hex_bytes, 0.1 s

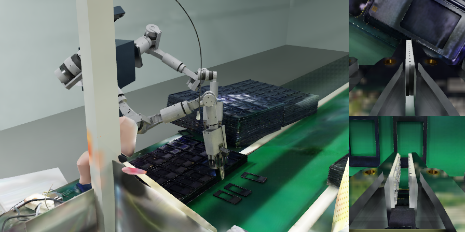R 185 771 1416, 16 98 -14, -64 -1 -77, 8. L 186 796 1820, -4 95 -32, -99 1 16, 0. Camera 849, 0 34 94, 100 0 0

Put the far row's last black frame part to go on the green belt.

7067E87B5800800800DFF800800800800800800FFF
